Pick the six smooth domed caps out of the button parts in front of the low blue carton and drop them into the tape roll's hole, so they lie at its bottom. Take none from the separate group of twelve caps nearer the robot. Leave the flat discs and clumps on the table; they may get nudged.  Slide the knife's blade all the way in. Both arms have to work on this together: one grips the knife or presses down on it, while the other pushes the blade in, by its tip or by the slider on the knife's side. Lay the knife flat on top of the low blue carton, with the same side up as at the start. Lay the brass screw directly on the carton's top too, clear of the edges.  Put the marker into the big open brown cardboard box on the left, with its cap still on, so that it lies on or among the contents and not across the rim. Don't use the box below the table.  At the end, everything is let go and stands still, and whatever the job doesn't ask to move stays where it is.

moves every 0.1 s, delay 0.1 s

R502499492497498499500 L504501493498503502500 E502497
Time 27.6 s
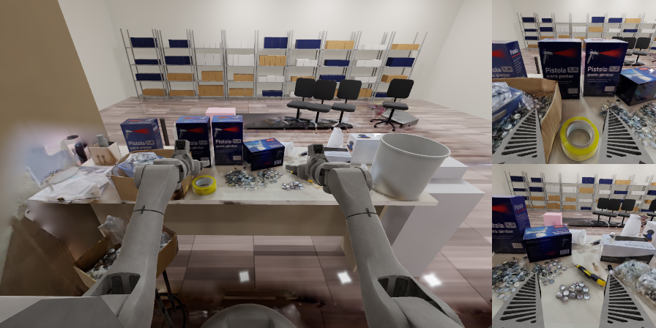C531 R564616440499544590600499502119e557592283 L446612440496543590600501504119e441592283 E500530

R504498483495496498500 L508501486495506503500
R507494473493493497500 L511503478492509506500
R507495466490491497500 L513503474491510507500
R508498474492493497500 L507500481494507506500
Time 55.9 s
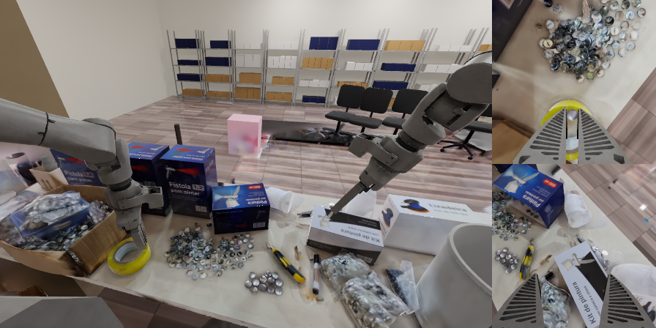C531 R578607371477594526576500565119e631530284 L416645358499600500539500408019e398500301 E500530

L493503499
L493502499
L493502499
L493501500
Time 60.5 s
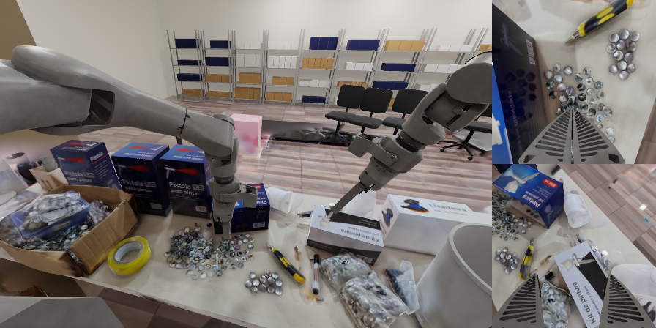C531 R578607371477594526576500565119e631530284 L489644367499600500499500400000e439507326 E500530

L522504500500503500500
L522505502500503500500
L523505502499503500500
L520504501
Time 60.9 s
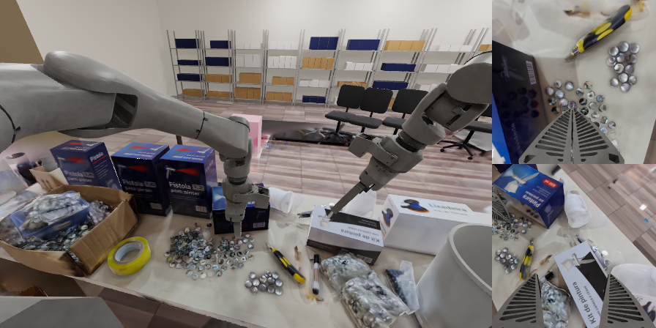C531 R578607371477594526576500565119e631530284 L496645368499600500495500400000e446508327 E500530

L517504500500502499500
L512503499
L509503500
L509504502
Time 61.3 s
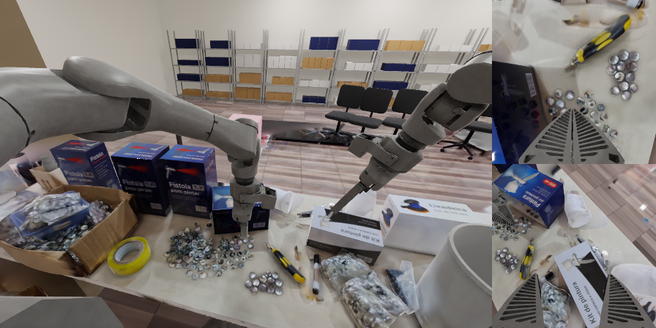C531 R578607371477594526576500565119e631530284 L501646368499600500494500400000e451510327 E500530

L509504502
L509504500
L508504500
L508505500
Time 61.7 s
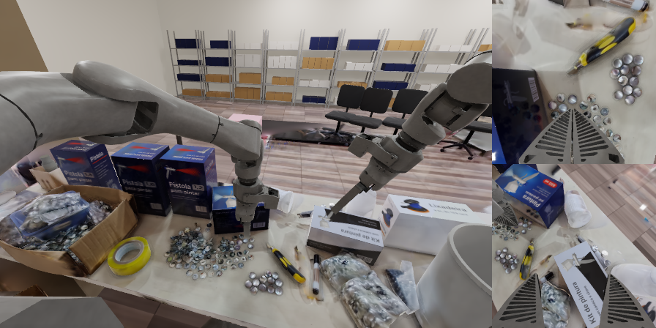C531 R578607371477594526576500565119e631530284 L503647370499600500494500400000e453511327 E500530

L507503500
L505502499
L503501499
L503501498
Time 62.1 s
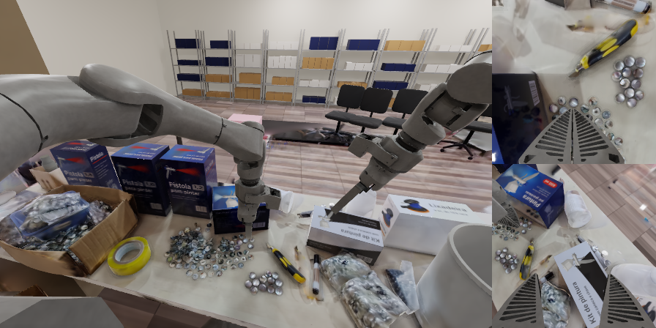C531 R578607371477594526576500565119e631530284 L504648370499600500493500400000e455512327 E500530

L503501498
L502501498
L501501499
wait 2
L503510499
L504521499
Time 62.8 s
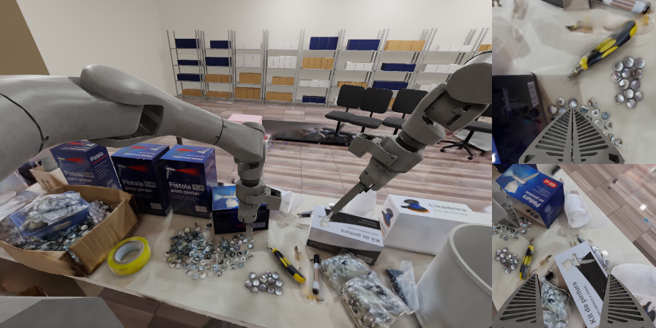C531 R578607371477594526576500565119e631530284 L505649370499600500493500400000e455513327 E500530

L503522499
L502519499
L501512500
L499508500
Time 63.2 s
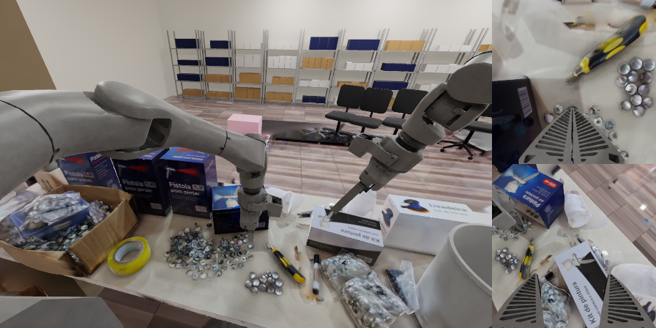C531 R578607371477594526576500565119e631530284 L507656369500600499493499400000e458518327 E500530

L498505501
L499504502
L499503502
L499503501
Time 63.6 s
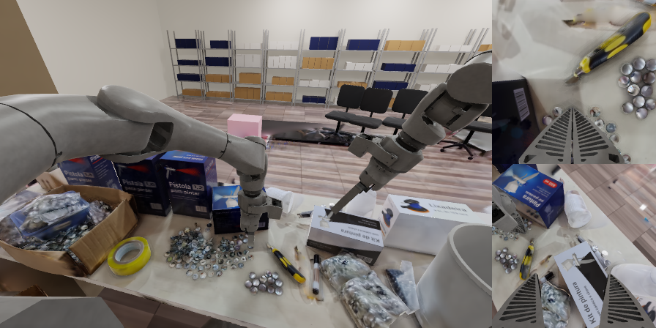C531 R578607371477594526576500565119e631530284 L507658369500600500493500400000e458519327 E500530

L499502501
L499502501
L501502497
L503502493
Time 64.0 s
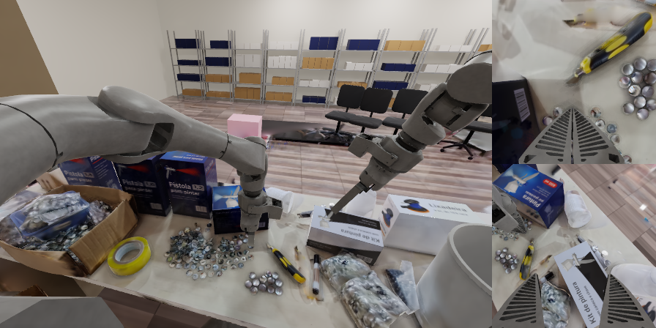C531 R578607371477594526576500565119e631530284 L507658369500600500493500400000e458519327 E500530

L505502490
L505502488
L502497491
L500492494
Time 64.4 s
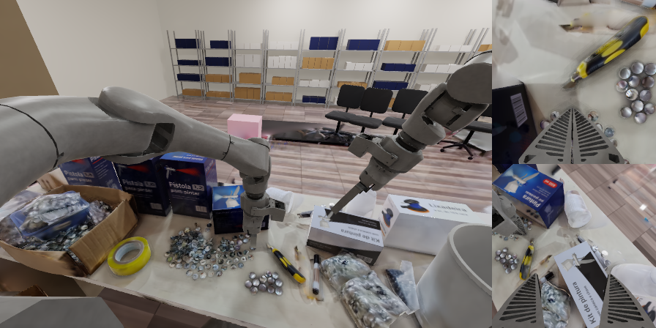C531 R578607371477594526576500565119e631530284 L509658367500600501493501400000e458519327 E500530

L497492500499500501529
L495494503499499501529
L497497504500499500517
L499498502
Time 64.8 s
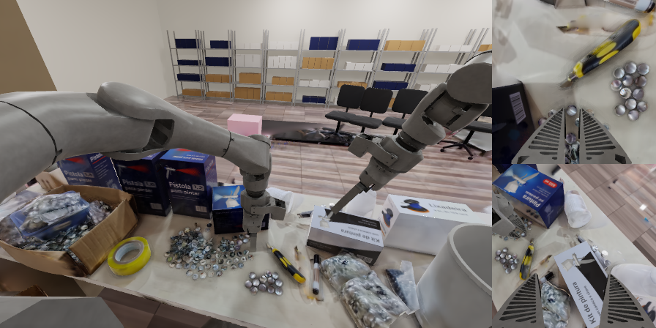C531 R578607371477594526576500565119e631530284 L508656366499600499493499400026e458518327 E500530

L499499501
L499499502
L499499502
L499499502
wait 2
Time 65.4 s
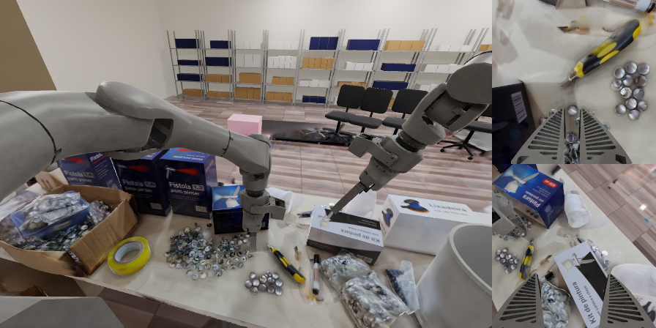C531 R578607371477594526576500565119e631530284 L508655367499600500493499400027e458517327 E500530

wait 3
L501503499
L502505499
L502505497
L502505497
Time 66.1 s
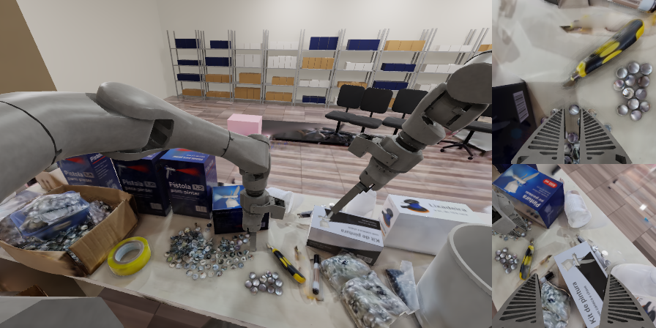C531 R578607371477594526576500565119e631530284 L508656367499600500494500400027e458518327 E500530

L501506498
L501506498
L501505498
L501504498
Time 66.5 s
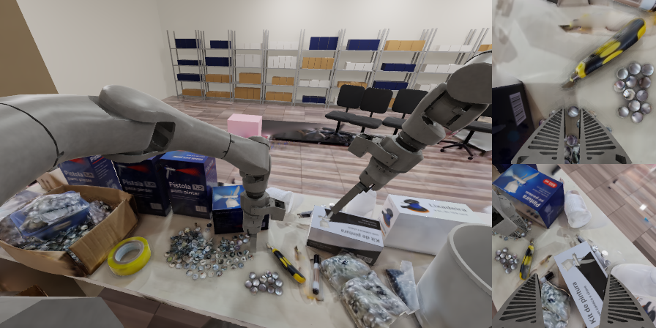C531 R578607371477594526576500565119e631530284 L509657367500600500494499400027e459519327 E500530

L500504499
L500503499
L500503499
L500503499
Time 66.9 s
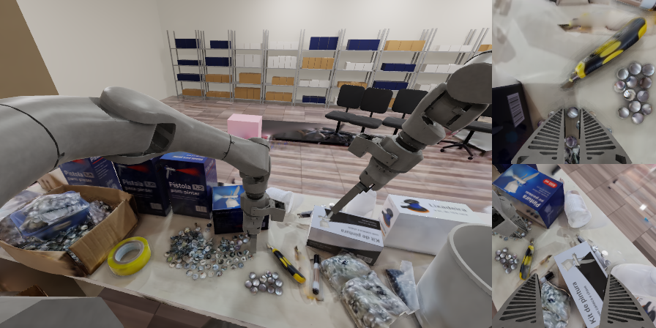C531 R578607371477594526576500565119e631530284 L509658367500600499494499400027e459519327 E500530

L500502500
L500502500
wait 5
L500501500
L500501500500500500495
L500501500500500500495
